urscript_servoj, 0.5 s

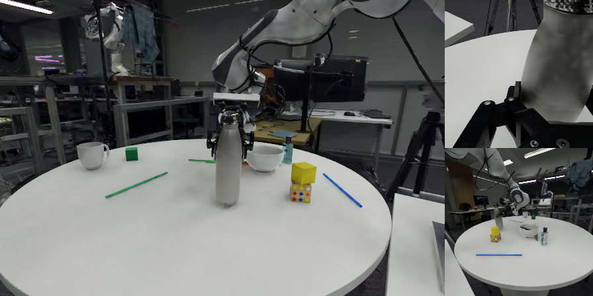R joints -15 41 7 -92 38 87 33, 536 92 141, -47 74 -48, 83 55 3, 71. Camera 185 591 328, 58 -77 -26, -80 -60 1
servoj([-0.2643, 0.7148, 0.1218, -1.6136, 0.6674, 1.5119, 0.5735])
rq_move(49)

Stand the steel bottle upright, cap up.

servoj([-0.2717, 0.7495, 0.1300, -1.5881, 0.6702, 1.4469, 0.5949])
rq_move(165)
